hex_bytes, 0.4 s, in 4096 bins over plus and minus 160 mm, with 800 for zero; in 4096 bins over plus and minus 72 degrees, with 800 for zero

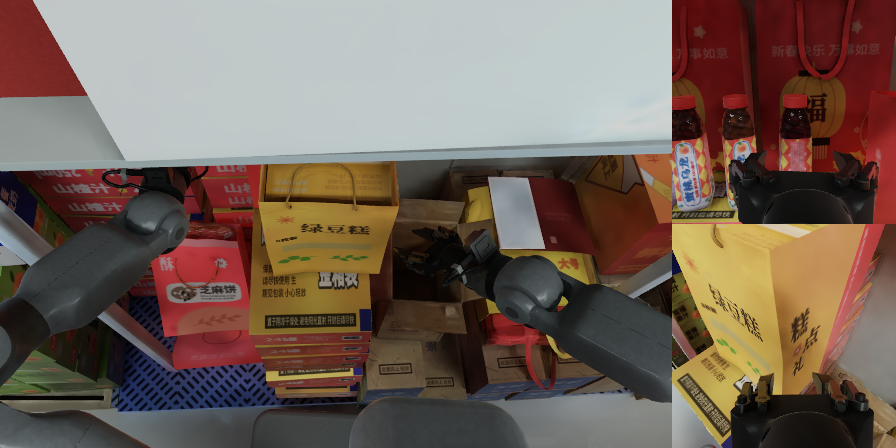R 158 1011 451, -49 68 55, 72 -3 69, 52. L -268 901 686, 1 16 99, 100 0 -1, 88. Camera 1077, 2 90 43, 100 -2 0

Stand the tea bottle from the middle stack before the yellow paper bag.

8008008008008008006AB78180385F9057BF7CE007
